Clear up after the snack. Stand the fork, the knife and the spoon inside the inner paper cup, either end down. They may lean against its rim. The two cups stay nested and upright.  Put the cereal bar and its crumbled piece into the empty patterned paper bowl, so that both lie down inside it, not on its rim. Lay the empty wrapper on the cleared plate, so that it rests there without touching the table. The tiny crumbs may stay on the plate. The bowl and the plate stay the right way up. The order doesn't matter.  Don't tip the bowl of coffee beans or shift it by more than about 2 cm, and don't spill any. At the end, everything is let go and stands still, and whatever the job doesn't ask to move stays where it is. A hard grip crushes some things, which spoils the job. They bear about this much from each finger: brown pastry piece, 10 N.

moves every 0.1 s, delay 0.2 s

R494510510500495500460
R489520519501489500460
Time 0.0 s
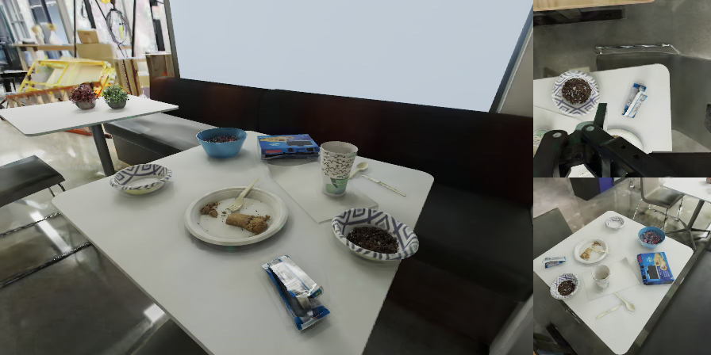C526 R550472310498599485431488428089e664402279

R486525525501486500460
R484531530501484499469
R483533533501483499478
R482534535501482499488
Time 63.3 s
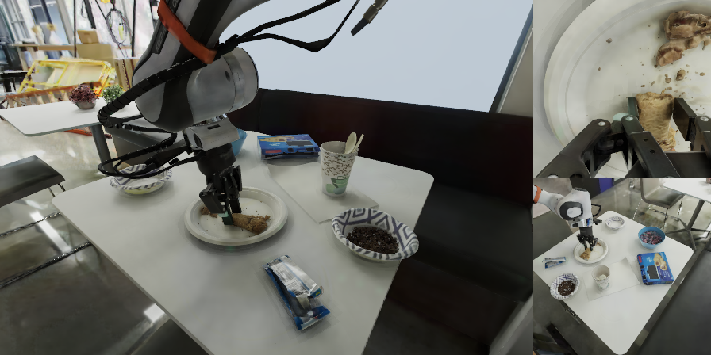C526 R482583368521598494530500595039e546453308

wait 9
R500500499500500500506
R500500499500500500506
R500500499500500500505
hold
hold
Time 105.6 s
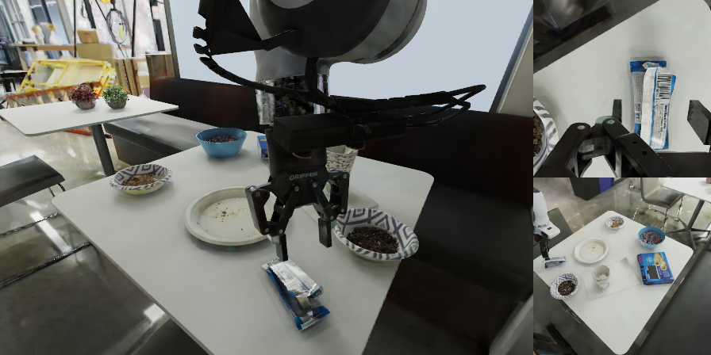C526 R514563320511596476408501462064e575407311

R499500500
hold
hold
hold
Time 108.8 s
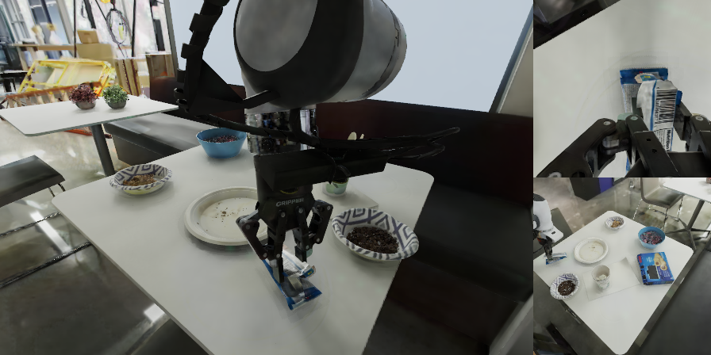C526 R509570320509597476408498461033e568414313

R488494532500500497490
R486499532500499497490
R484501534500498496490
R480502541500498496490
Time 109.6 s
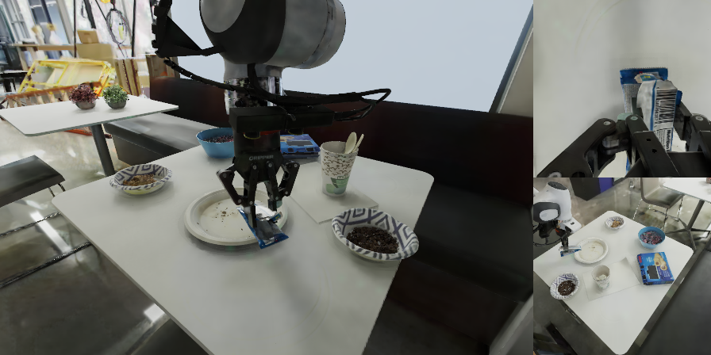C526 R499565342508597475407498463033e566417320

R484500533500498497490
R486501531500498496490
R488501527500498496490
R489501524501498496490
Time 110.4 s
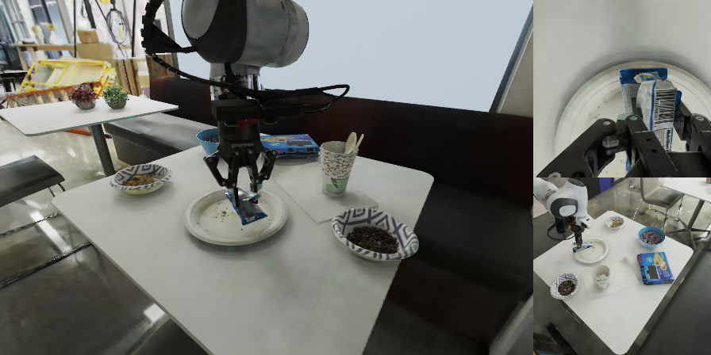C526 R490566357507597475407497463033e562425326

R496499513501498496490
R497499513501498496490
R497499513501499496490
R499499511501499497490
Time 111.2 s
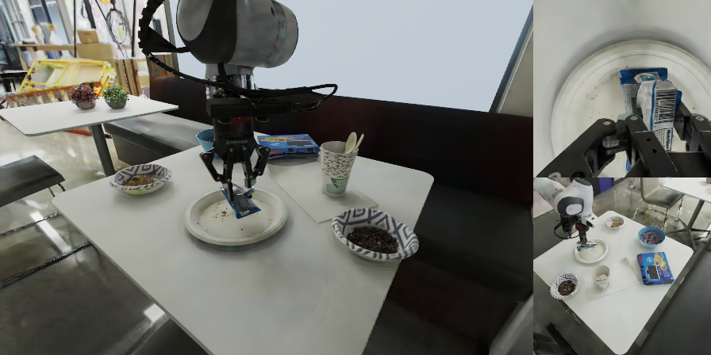C526 R487566362507597475407497463033e561428328

R502498504501498497490
R502498503501499497490
R501499502
hold
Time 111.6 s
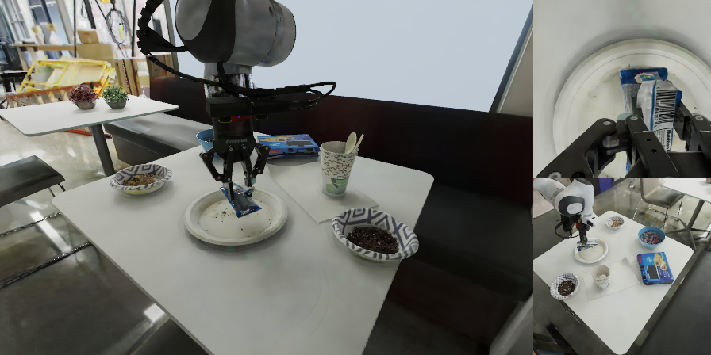C526 R487566363509596475408499461033e561429328

hold
hold
hold
hold
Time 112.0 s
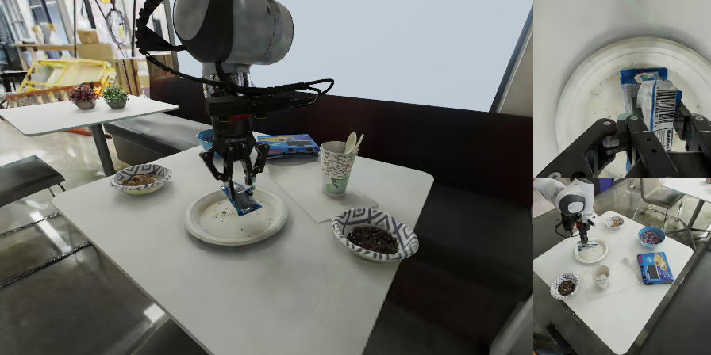C526 R488566364511596476408500460033e560429328

hold
hold
hold
hold
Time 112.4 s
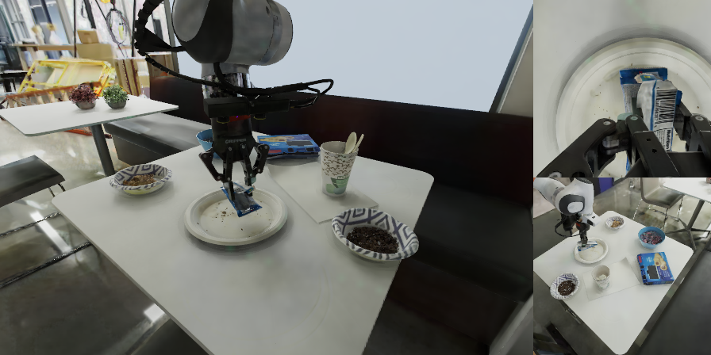C526 R488566363511596476408501461033e560430328

hold
R497510505
R493520511
R493529511
R494536509
R495532506
R494526504
R493515503500500503490
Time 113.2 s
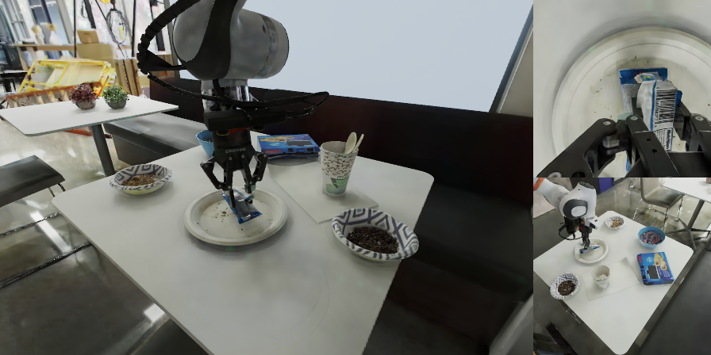C526 R488573365513596476408503461033e558434329

R492508502500500504490
R492503501499500504524
R493503501499501504524
R494503500499501503524
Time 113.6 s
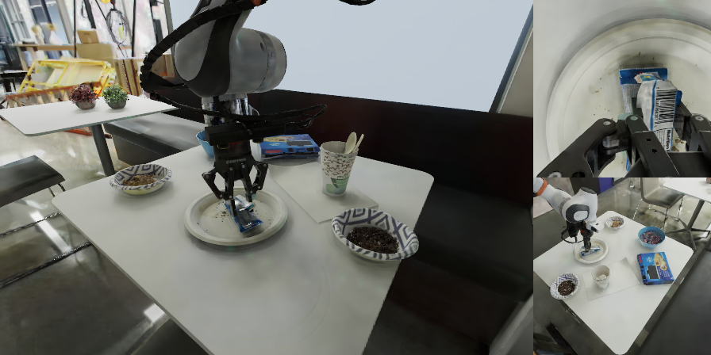C526 R488577366514596477408504461033e556438330

R494503500499501503517
R495503499499500503509
R496502499
R498501499
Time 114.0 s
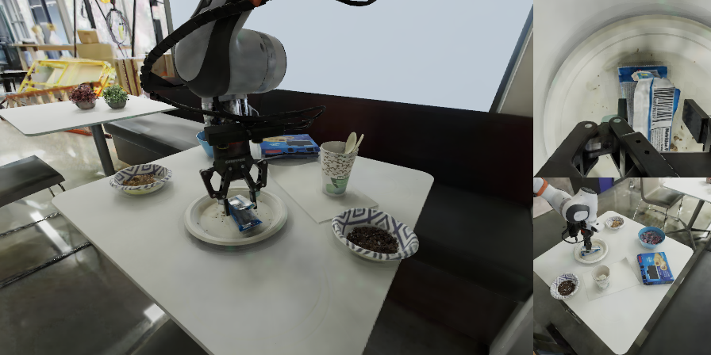C526 R487578367512597477408503461056e556438330

hold
hold
hold
hold
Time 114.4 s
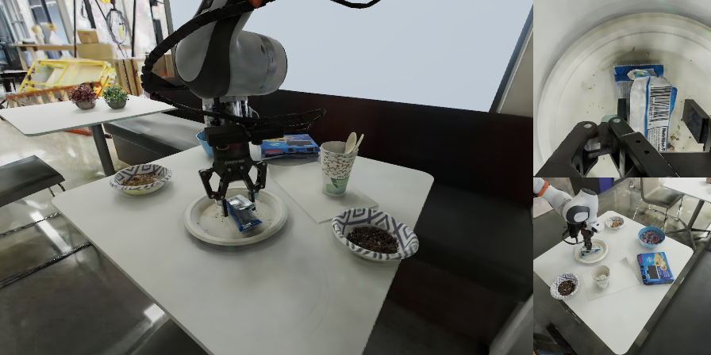C526 R486578366511597476408501462056e556439331

hold
R499484504
R497468508
R497450509
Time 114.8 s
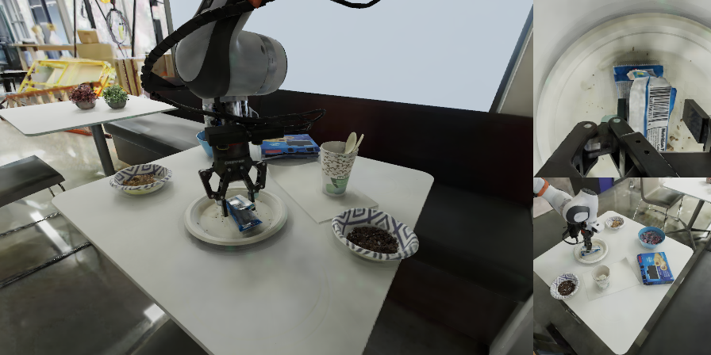C526 R486578366511597476408500461056e556438331

R500436509
R505428507
R509426504500500497500
R512447501500500496500
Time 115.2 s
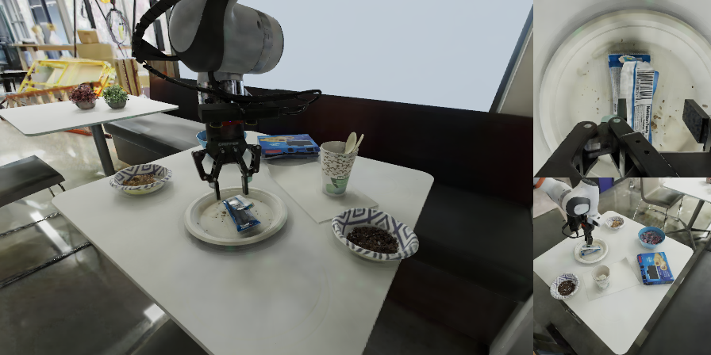C526 R482567369508597476408498461056e558434331

R515469499501501495500
R517488498501501495500
R517497498502501495500
R517499498502501495500
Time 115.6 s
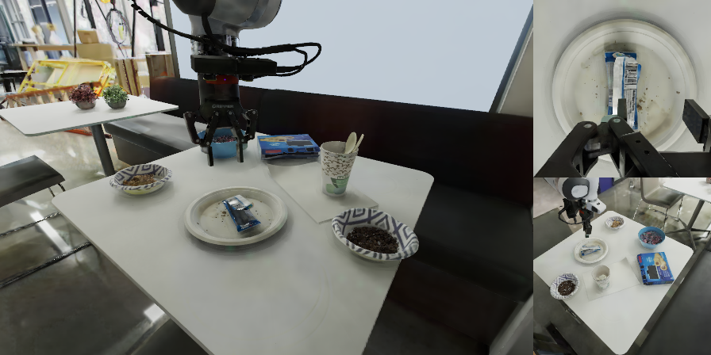C526 R480551370506597475408496460056e562427330

R515497499502501495500
R512495498501501496500
R508494498
R504495498
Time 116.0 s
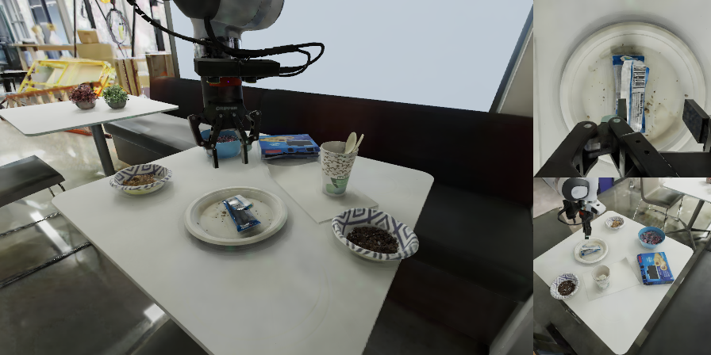C526 R483552370509596475408499461056e563426330

R502497499
hold
hold
hold
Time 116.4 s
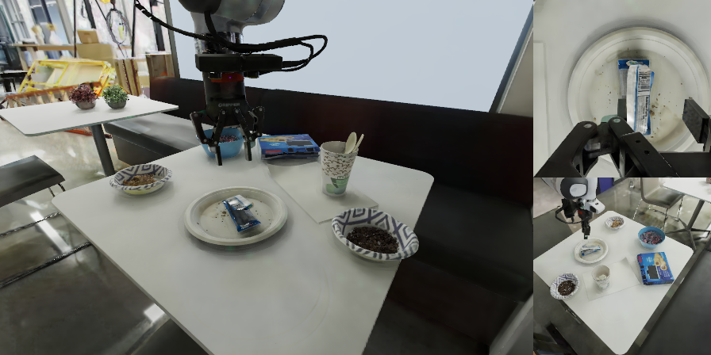C526 R484551370511596476408501461056e563425329

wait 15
R498500501
R498500501
hold
hold
hold
hold
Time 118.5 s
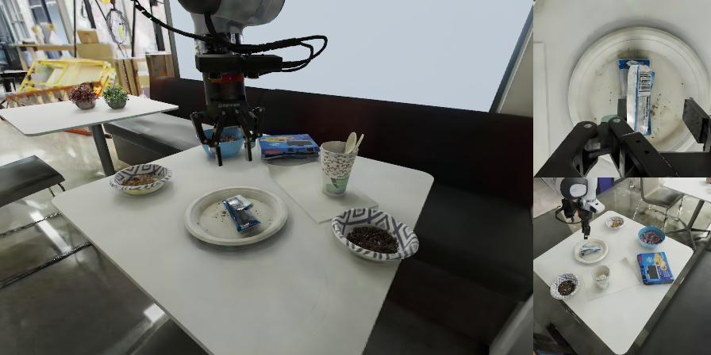C526 R484551370511596476408501461056e563425329

hold
hold
hold
hold
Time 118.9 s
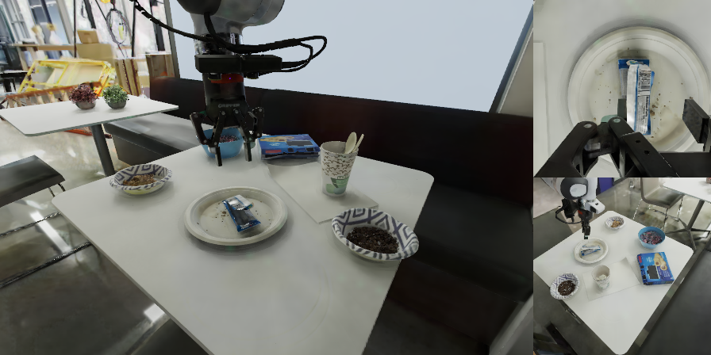C526 R484551370511596476408501461056e563425329

done
